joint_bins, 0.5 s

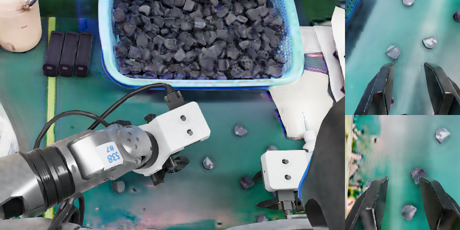R joints -23 -59 43 -49 14 52 40, 132 -66 36, -2 53 -85, 100 2 -1, 33. L joints -41 72 -59 -35 -53 35 -4, 198 51 33, 22 -63 -74, -94 -35 1, 33. Camera -4 201 718, 34 -19 -92, -6 -98 18

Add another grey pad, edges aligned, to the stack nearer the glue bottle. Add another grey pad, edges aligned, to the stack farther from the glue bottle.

142 115 127 129 124 102 128 106 96 110 107 162 176 105 48 106
